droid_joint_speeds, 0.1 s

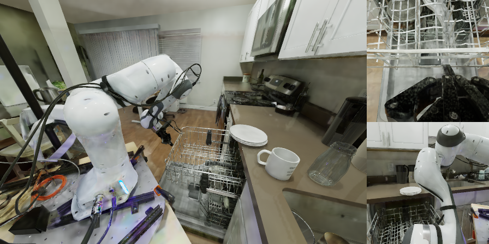R joints 2 69 45 -115 -100 102 -14, 403 269 -198, 40 -50 -77, -78 -62 1, 1. Camera 27 -416 404, 52 72 -45, 81 -59 0

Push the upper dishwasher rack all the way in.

[-0.08, -0.02, -0.04, -0.02, -0.06, 0.05, -0.04, 1.00]
